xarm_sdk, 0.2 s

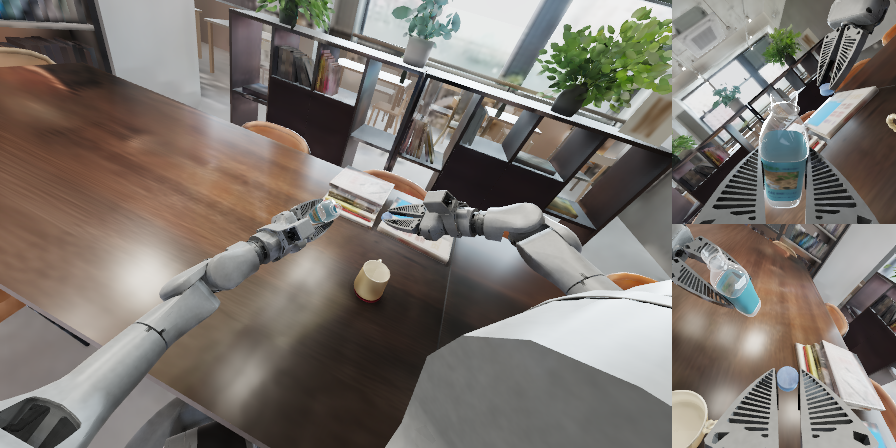R 369 -507 209, 79 28 -55, 57 -66 49, 28. L 428 -313 195, 52 -86 -4, -66 -36 -66, 57. Base. Head -27 41. Camera -108 -2 649, 65 -44 -61, -39 -89 23
right.set_servo_cartesian([369.1, -506.9, 208.9, 138.3, -42.8, 71.9])
right.set_gripper_position(195)
left.set_servo_cartesian([427.6, -312.8, 195.3, -93.8, -48.7, -146.0])
left.set_gripper_position(407)
base.move(0.0, 0.0, 0.0)
head.move(-26.8, 41.4)

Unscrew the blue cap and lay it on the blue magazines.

right.set_servo_cartesian([373.8, -527.7, 200.3, 141.1, -44.9, 64.3])
right.set_gripper_position(0)
left.set_servo_cartesian([427.5, -312.9, 195.4, -93.8, -48.6, -146.1])
left.set_gripper_position(121)
